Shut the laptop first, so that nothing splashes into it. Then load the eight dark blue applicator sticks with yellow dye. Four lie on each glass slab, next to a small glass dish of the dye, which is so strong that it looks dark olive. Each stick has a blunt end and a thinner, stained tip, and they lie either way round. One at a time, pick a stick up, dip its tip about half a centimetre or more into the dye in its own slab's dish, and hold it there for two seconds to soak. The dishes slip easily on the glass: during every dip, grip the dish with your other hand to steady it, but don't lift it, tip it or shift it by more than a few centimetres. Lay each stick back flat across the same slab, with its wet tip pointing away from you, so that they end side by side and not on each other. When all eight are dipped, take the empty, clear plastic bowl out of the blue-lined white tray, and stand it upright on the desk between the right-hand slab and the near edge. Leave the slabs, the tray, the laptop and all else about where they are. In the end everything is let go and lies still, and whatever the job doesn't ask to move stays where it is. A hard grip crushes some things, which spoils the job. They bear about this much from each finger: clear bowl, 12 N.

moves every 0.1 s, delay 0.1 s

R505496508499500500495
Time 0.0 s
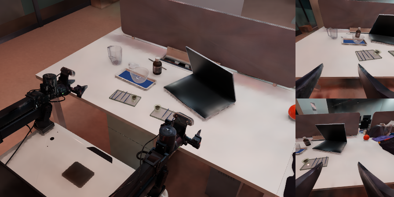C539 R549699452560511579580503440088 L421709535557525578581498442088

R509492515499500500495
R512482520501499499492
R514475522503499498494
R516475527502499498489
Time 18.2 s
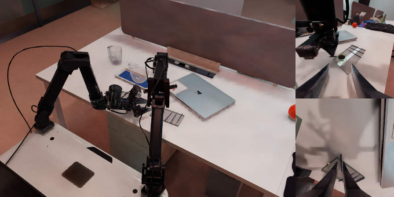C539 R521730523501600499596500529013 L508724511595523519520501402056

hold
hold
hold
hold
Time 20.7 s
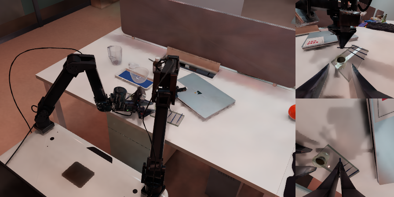C539 R530726515494599510595503530002 L514727512595523519520501402056

R488459506536487518499 L516507503
R486460507540486519499 L509507502
R483463507542485519499 L503506500
R481469508540486518499 L500506500500500501471
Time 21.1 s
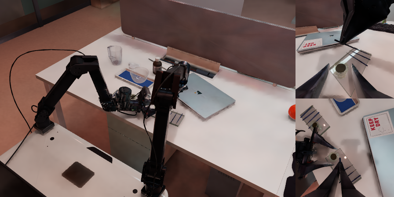C539 R525716514468582546589510545002 L519728513596522519520501402056

R480473510538487516499 L500505500500500501471
R482477509533489514499 L500504500500500501483
R484478507530490512499 L500503500500499501493
R486478506526491511499 L500503500500499501493
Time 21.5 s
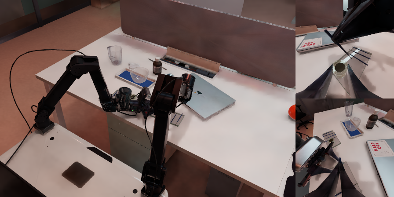C539 R519712515446549568580506559002 L519729513596522519520501402035

R488480505524492510499 L500503500500500501492
R493485503515495506499 L500503499
R497487502508498502499 L499503500
R499489502504499500499 L499503500
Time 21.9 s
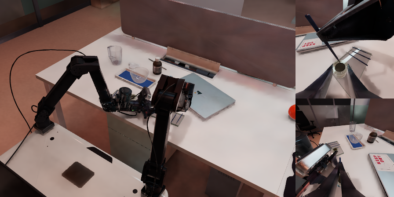C539 R515709516437528573576500565002 L519729513596522519519501402035

R499492500 L499502500
R499492500 L499502500
R499492500 L499502500
R499493500 L499502500
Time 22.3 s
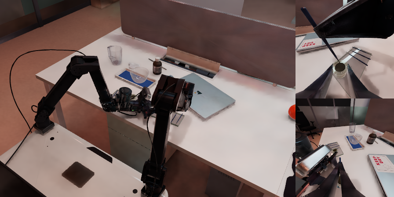C539 R515708517437527573576500565002 L519729513596522519519501402035

R500495501 L499502500
R500497501 L499502500
R500498501 L499502500
L499502500
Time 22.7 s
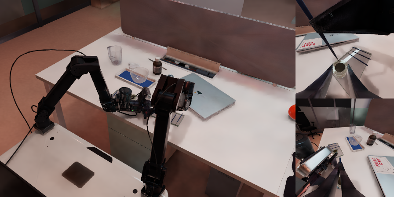C539 R515706517437526573575499566002 L519729513596522519519501402035

L499502500
L499502500
R499506499 L500501500
R497513499
R497517498
R498518499
R500515500
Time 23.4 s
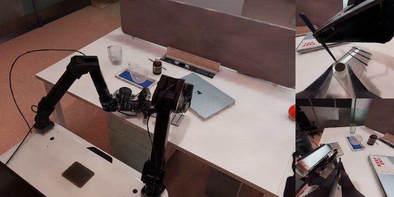C539 R514709516436525573575497566002 L519729513596522519519501402035

R500515499
R500511499
R500507499
R500505499
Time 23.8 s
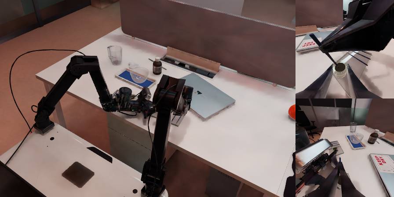C539 R514712516436525573575497566002 L519729513595523519519501402035

R500505499
R500506499
R500505499
R500504500
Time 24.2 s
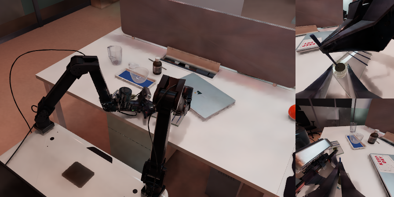C539 R514713516436525573575497566002 L519729513595523519519501402035

R500503500
R500502500
hold
hold
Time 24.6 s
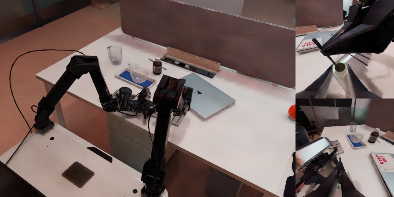C539 R514713516437525573575498566002 L519729513595523519519501402035

hold
hold
hold
hold
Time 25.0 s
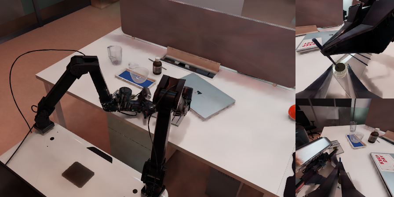C539 R514713516437525573575498566002 L519729513595523519519501402035

hold
hold
hold
hold
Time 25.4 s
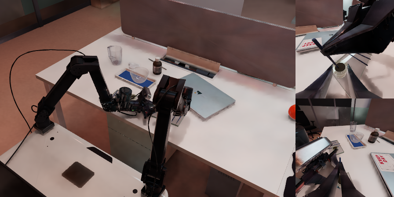C539 R514713516437525573575498566002 L519729513595523519519501402035

hold
hold
hold
hold
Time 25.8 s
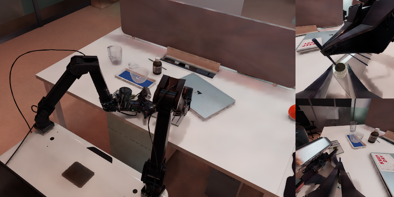C539 R514713516437525573575498566002 L519729513595523519519501402035

hold
hold
hold
hold
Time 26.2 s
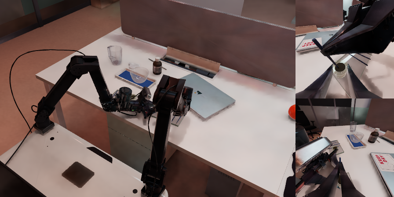C539 R514713516437525573575498566002 L519729513595523519519501402035

hold
hold
hold
R500487500
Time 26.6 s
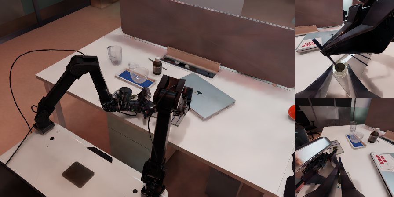C539 R514714516437525573575498566002 L519729513595523519519501402035

R501474500500499499499
R503478498502493493499
R504491494502487488499
R503504489500484486499
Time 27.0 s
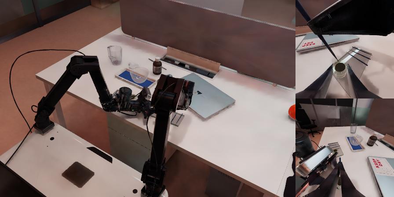C539 R515707517435528571572494569002 L519729513595523519519501402035

R503507488501483486499
R502508488502483486499 L500500500500500500522
R502507488502482486499 L500500500500500500522
R503506487502481485499 L502494500500500497514
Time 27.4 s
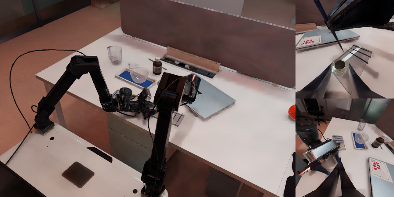C539 R517709514429541557555481581002 L519731513595526519520501402048

R505508486502480483499 L504487500501500495500
R508511483502475477499 L492484498501500495500
R509512481503470473499 L479482496501500496500
R511515478503466469499 L475477495501500496500
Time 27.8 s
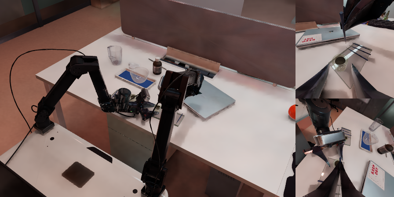C539 R520711510428558539524468592002 L515731513594527519520501402056

R511517477502463467499 L476473496501500496500
R513519476502461465499 L487479498501500496500
R515521476502460464499 L497487500501500497500
R517522477503459463499 L501493501
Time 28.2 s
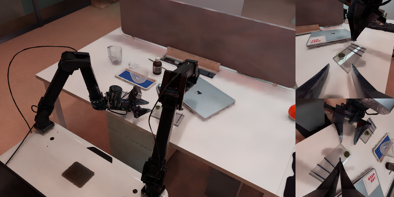C539 R525718503448585512466466588002 L508725511595525520520501402056

R518521479503459463499 L501493501
R514519486504463466499 L501493501
R510519491503467469499 L501493501
R494517503502480481499 L501495501
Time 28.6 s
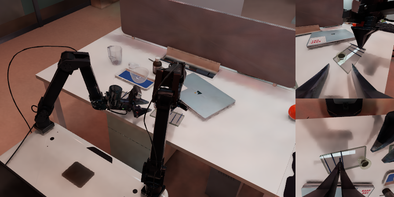C539 R530727496488599499419491557002 L508725511595524520520501402056

R481515513502492492499 L501497501
R483515512 L501497500
R490517505 L501497500
R498510500
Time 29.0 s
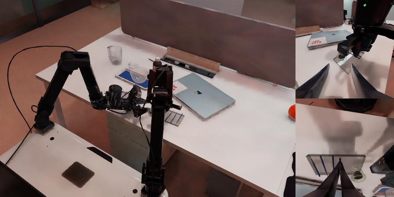C539 R524733499499600502411499546002 L508724511595524520520501402056

R501504498
R501502498499500500514
R501502498499500500513
R501502498498500500509
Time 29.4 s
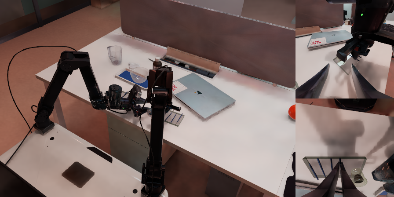C539 R524734499499600501411499546009 L508724511595523520520501402056

R501501497
R501501498
R501501498
R503487499
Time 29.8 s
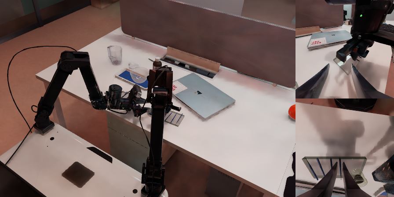C539 R524735499499600501411499546013 L508724511595523520520501402056

R504474500499501500500
R515482504500504500500
R525497505500506500500
R518504503500505500500
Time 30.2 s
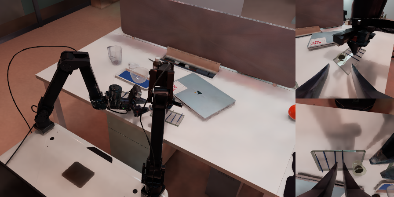C539 R528729500499600500413499549013 L508724511595523520520501402056

R506502501
R497498503
R498498502
R499498502
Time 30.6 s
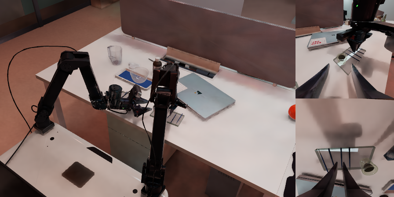C539 R532731500500600499415500552013 L508724511595523520520501402056

R499498502
R499498502
R499499501
R499499501
hold
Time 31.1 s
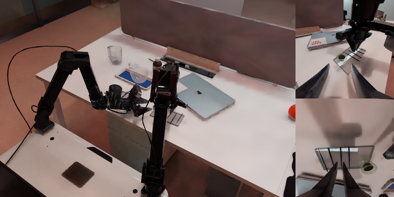C539 R532730501500600500415500552013 L508724511595523520520501402056

hold
R499506499
R498512498500499500500
R498515498
R499515500
R500510500
